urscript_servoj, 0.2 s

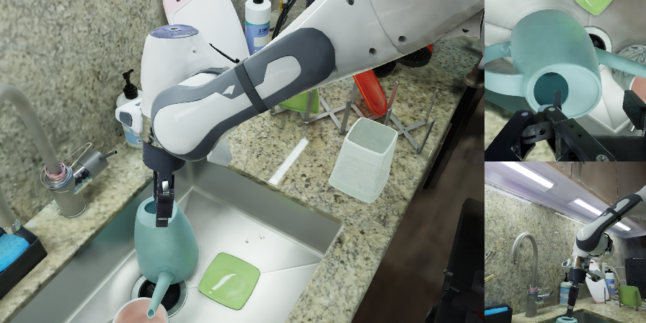R joints -21 46 25 -90 -3 134 -39, 711 41 199, 4 27 -96, -61 77 19, 64. Camera 359 401 871, 30 -59 -74, -89 -45 0
servoj([-0.3728, 0.8090, 0.4355, -1.5721, -0.0574, 2.3464, -0.6870])
rq_move(69)

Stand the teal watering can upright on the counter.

servoj([-0.3731, 0.8369, 0.4398, -1.5418, -0.0506, 2.3411, -0.6916])
